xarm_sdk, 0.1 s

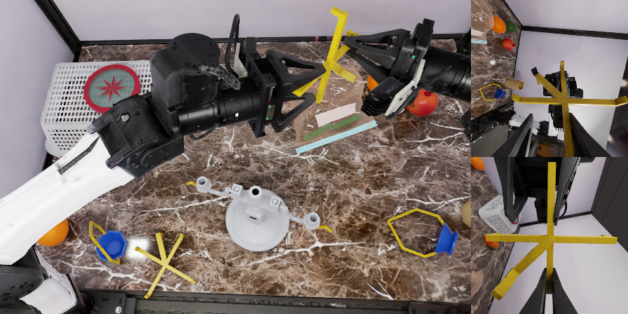R 360 -127 427, 38 93 1, 18 -8 98, 8. L 296 -67 423, 37 -91 -20, 22 -12 97, 50. Camera -6 -5 850, 41 8 -91, 4 -100 -7
right.set_servo_cartesian([359.6, -127.1, 427.2, 89.6, -11.4, 158.0])
right.set_gripper_position(68)
left.set_servo_cartesian([296.2, -66.8, 423.1, 101.6, 8.6, 23.8])
left.set_gripper_position(450)

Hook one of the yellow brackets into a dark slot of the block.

right.set_gripper_position(0)
left.set_servo_cartesian([295.2, -66.4, 443.2, 98.7, 8.2, 23.0])
